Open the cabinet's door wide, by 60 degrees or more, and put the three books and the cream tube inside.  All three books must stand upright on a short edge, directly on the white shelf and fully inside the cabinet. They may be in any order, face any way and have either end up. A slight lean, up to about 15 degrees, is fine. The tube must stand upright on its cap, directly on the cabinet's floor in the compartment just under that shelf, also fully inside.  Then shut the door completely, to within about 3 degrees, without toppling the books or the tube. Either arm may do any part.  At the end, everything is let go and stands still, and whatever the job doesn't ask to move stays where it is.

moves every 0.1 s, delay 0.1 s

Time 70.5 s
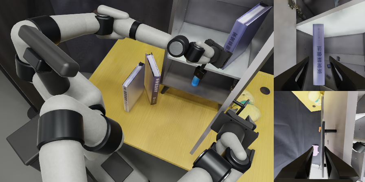C557 R580637320561535571424500565032e483603239 L591652399569545557436500577059e472621405

L494502500505500495500
L495501501504499496500
L497501500
hold
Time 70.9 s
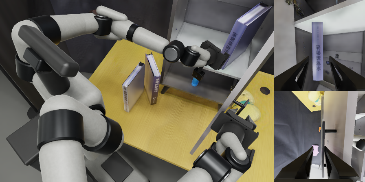C557 R580637320561535571424500565032e483603239 L589653399571538560435500576059e471622406

hold
hold
L496504500500500501500e497501502
L488517497498500503500e493505506
L475535494495500506500e486511511
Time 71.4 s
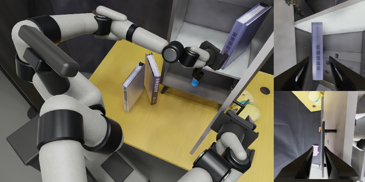C557 R580637320561535571424500565032e483603239 L588654398570539559436500576059e469624408

L460554490492500509500e479517515
L446566486490500512500e472521518
L433573480487499515500e467523518
L421575473485499517500e463524517
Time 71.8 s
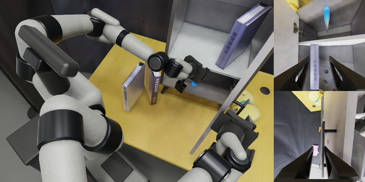C557 R580637320561535571424500565032e483603239 L567679391563557553436500577059e460630414

L411571466483499519500e459524515
L404563460482498521500e458523512
L403551456481497521500e458520509
L407537454481497520500e460517506
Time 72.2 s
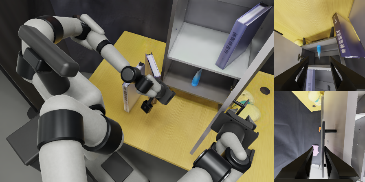C557 R580637320561535571424500565032e483603239 L530704375543583536436500577059e444639419

L415524457482497518500e463513504
L428512463485497515500e469509502
L446505471489497512500e477507500
L468502483493498508500e487504500
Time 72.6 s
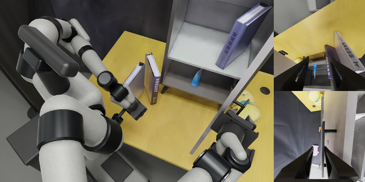C557 R580637320561535571424500565032e483603239 L500710360522596519433501574059e433643421

L488501494497499503500e495502500
L497501500
hold
hold
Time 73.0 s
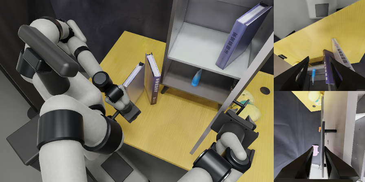C557 R580637320561535571424500565032e483603239 L497710359519597517432501574059e430644421

hold
L499503502501498500500e501500500
L496512509503495499500e501499499
L493524520507491498500e501498499
L490533531511488496500e501497499
L487533538513488493500e502495499
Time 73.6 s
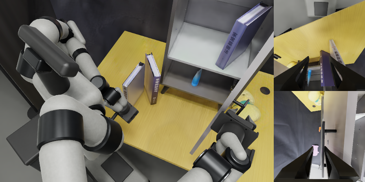C557 R580637320561535571424500565032e483603239 L493718365518595526424497564059e429643420

L485529538514490491500e502494499
L486522539514492489500e502494499
L488515534512495488500e502495499
L491508527509498490500e501495500
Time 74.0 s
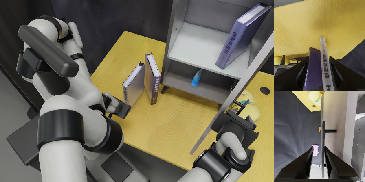C557 R580637320561535571424500565032e483603239 L485729379526586545415498553059e429642420

L497503517506500493500e502496500
L503500509503501496500e503498500
L504499503
L504499502
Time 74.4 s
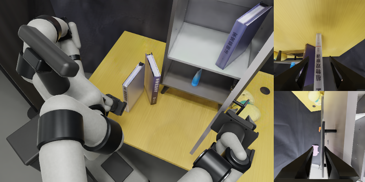C557 R580637320561535571424500565032e483603239 L483730383530582548415500553059e429641420

L503499501
L503500501
L503500501
L503500501
L502500501
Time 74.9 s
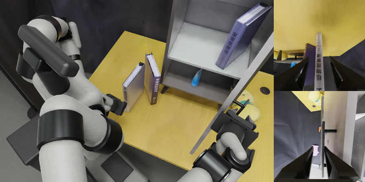C557 R580637320561535571424500565032e483603239 L484730383531582549415500553059e429641420

hold
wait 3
L503503505502500499500
L506506509504500498500
L506508511504500497500
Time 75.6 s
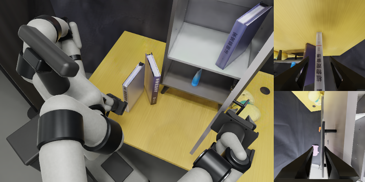C557 R580637320561535571424500565032e483603239 L485731386532580551416500554059e429642420

L506508508503500497500e488515498
L505505506e484514498
L501506507503498499500
L500507511505499499500
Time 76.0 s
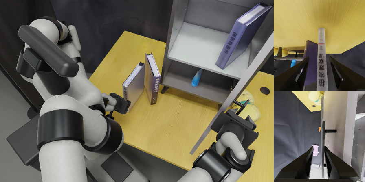C557 R580637320561535571424500565032e483603239 L488733389536576554416501554059e428646419

L504506512506499498500
L506503509504499497500e492511497
L507503509504499497500e491512497
L503506511505499498500
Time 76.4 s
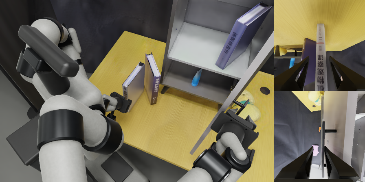C557 R580637320561535571424500565032e483603239 L492733393540570559416502554059e427649418

L501508513506499498500
L502505510504499498500
L506502508504499497500
L508502510505499497500
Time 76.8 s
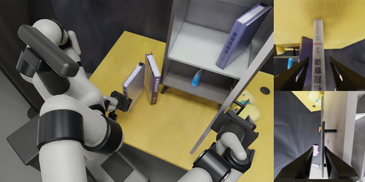C557 R580637320561535571424500565032e483603239 L492736397541564564416500554059e426651417

L508504512505499497500
L506503508503499497500
L502502502501499498460
L501500500500499499460
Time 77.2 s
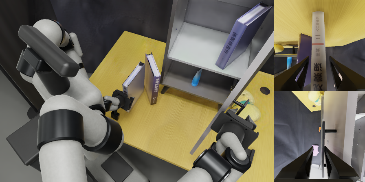C557 R580637320561535571424500565032e483603239 L494737401543560568416500554046e427653417

L501499500500500500460
L501500501500499500471
L500500500500499500471
L501499501500500500471
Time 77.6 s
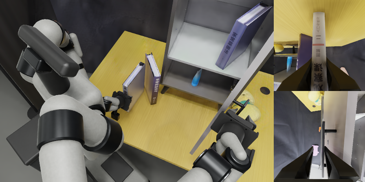C557 R580637320561535571424500565032e483603239 L495737401543560568415500553030e427653417

L499494501
L498488501
L498483502
L499482503
L496484504501503499490
L492485504501504499490
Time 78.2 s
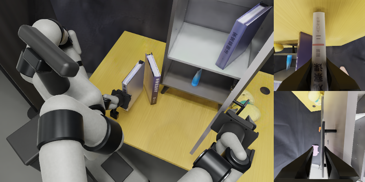C557 R580637320561535571424500565032e483603239 L493733401543560567416500554030e426649418

L489486505501504499490
L491485504501504499490
L493484504501505498490
L493484504501505498490
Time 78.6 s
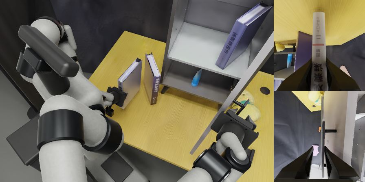C557 R580637320561535571424500565032e483603239 L488729402545561565418499558030e422643420

L491486504501504498490
L491486504501504498490e481485501
L492485504500504498490e480485500
L496489504
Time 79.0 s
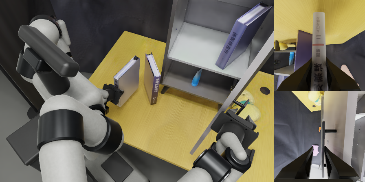C557 R580637320561535571424500565032e483603239 L483726403549561563422499562030e417638420

L501493504
L503495500
L503495500
L503495500
L503495500
L503496500
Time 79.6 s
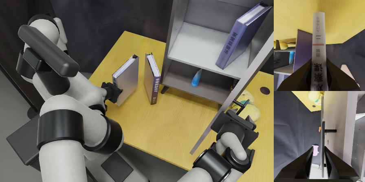C557 R580637320561535571424500565032e483603239 L483725404549560563422499562030e415637420

L502497500
hold
hold
hold
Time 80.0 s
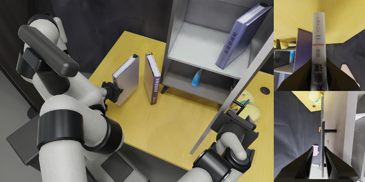C557 R580637320561535571424500565032e483603239 L483724404550560563422500562030e415636421

hold
L500498498500502500490e498497500
L502493492500508502490e493490500
L502487485500515504490e486479499
L501482478499520506490e480471498
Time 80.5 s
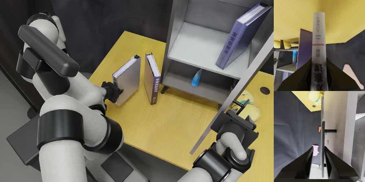C557 R580637320561535571424500565032e483603239 L484721400555562556430499571030e412632420

L498479474498523507490e476465495
L496477470496523507490e473464491
L494477469495522506490e473466488
L492478470495519506490e476470487
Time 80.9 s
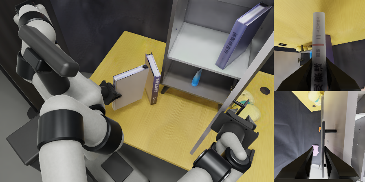C557 R580637320561535571424500565032e483603239 L483713387564570531458498591030e403620418

L492482475495514505490e481477488
L495488485497508503490e488486492
L498495495e495495497
hold
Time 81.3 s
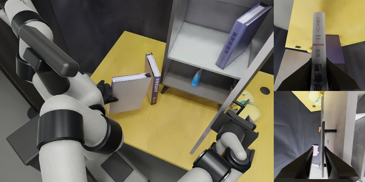C557 R580637320561535571424500565032e483603239 L481708380564574519471500596030e397613415

hold
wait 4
L506500503500501500490e504500502
L524495512501506497490e513497506
L552484526503513493490e527490510
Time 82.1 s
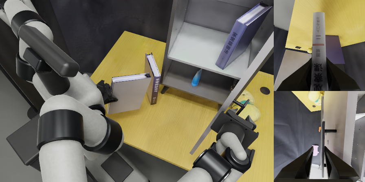C557 R580637320561535571424500565032e483603239 L482708380564575516473502596030e400611415

L581464536506518489490e541482511
L599442531506521487490e550473508
L607419514504523485490e554466501
L604404494501523485490e553461494
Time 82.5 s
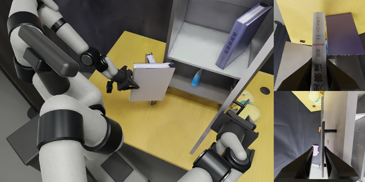C557 R580637320561535571424500565032e483603239 L517690391577564500499500600030e415603417

L589401477500521487490e547462487
L567414469499517489490e537468485
L540443475499511493490e523479488
L517476490500504497490e510491494
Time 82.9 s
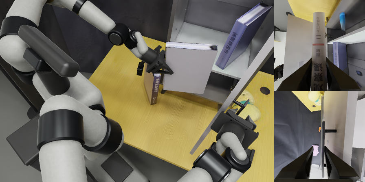C557 R580637320561535571424500565032e483603239 L543658378583551478525501597030e429592414

L506494504
L505496509
L505495508
L505495508
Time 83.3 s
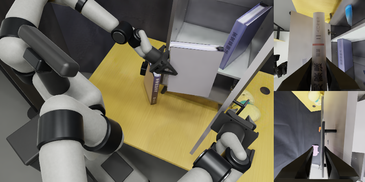C557 R580637320561535571424500565032e483603239 L543658378582552477526501596030e431591413

L505495507
L504495505
L503495502
L503496501
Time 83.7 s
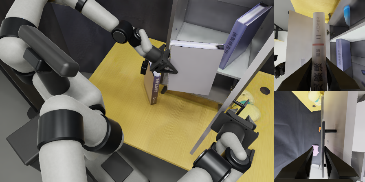C557 R580637320561535571424500565032e483603239 L544658379583552479525501597030e431591413

L503496501
L501497500
hold
hold
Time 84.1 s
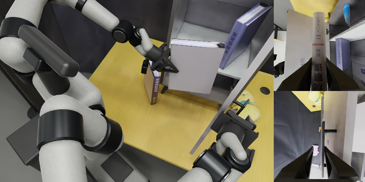C557 R580637320561535571424500565032e483603239 L544657380583551479524501597030e431590412

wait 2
L503499503499493501490
L506498508499486501490
L508496510500483501490
L508496506499483502490
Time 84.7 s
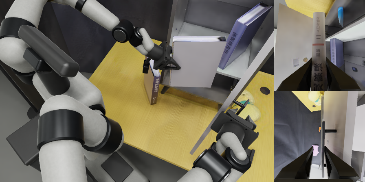C557 R580637320561535571424500565032e483603239 L547656385585552494506501600030e432590412

L509495506499482502490
L509495506500481501490
L509496507500481501490
L509497506500482501490
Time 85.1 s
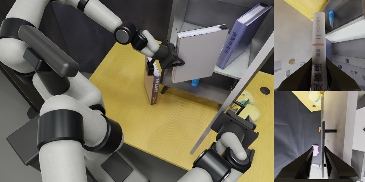C557 R580637320561535571424500565032e483603239 L550654389582554518477502597030e436589411

L509496506500482501490
L509496507499482502490
L509496508499482502490
L510496512500481501490
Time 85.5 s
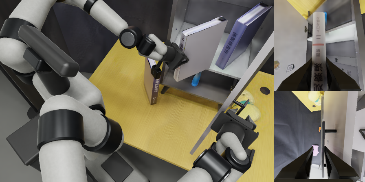C557 R580637320561535571424500565032e483603239 L554652392573557538452503588030e443590410

L510498511500481502490
L510499509500481502490
L510498509500482502490
L510498509500482502490
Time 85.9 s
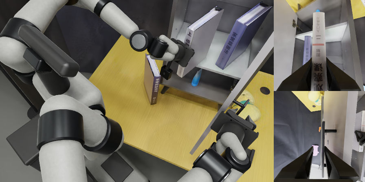C557 R580637320561535571424500565032e483603239 L557651397558558557429502570030e451591407

L510498510501486501490
L512499509501490501490
L512500509500492502490
L511500510500491502490
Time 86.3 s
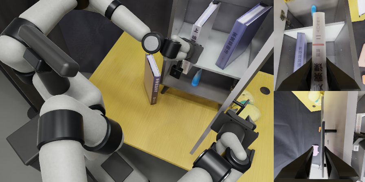C557 R580637320561535571424500565032e483603239 L561649401545560566417501556030e458593404

L507501506501495501490
L508502505
L510502507e506498494
L512500511e507498493
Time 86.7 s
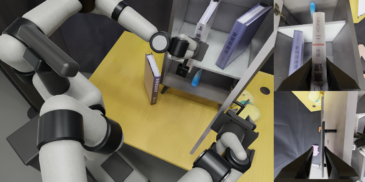C557 R580637320561535571424500565032e483603239 L565650403541561568414501551030e462594402

L512499512502501501490
L512501510502502502490
L513502509
L511501507
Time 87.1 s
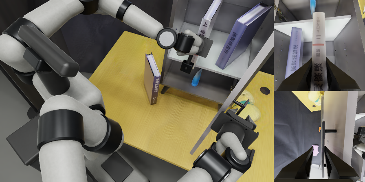C557 R580637320561535571424500565032e483603239 L569649407540560569414500551030e465594400

L511501508
L513501509502503500490
L514501510502504500490
L513502510502504501490
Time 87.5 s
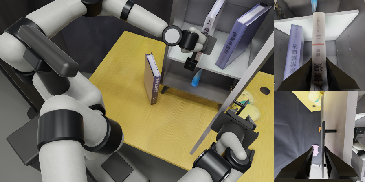C557 R580637320561535571424500565032e483603239 L574649411542560568415500552030e467596400

L513501510502504501490
L513500510502504500490
L511501508502504500490
L510502507502504501490
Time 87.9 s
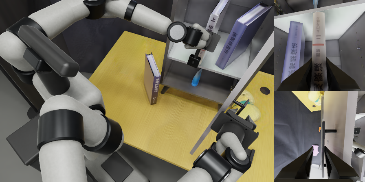C557 R580637320561535571424500565032e483603239 L578649414544560567416501555030e469598399

L511503507501504501490
L511502507501504501490
L510502507502504501490
L508502506502504501490
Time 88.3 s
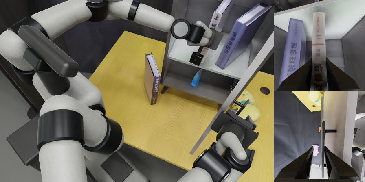C557 R580637320561535571424500565032e483603239 L582650417546561565418500558030e471599398

L508502505502503500490
L507502505502503500490
L507502505502503501490
L506502504502503501490
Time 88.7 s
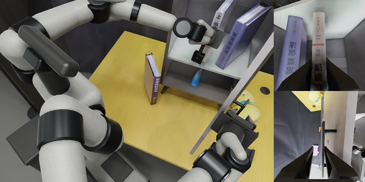C557 R580637320561535571424500565032e483603239 L585650418548560564420501560030e472601397

L504501503
L501504501
L501505500
L500506500
